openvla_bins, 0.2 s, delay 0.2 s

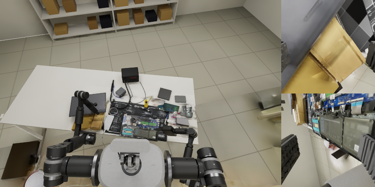R 161 333 1359, -85 11 52, 49 53 69, 60. L -421 163 1428, 26 56 79, 68 47 -56, 80. Camera 1428, 0 -54 -84

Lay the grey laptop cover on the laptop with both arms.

128 128 128 128 128 128 192 83 125 130 131 122 85 255
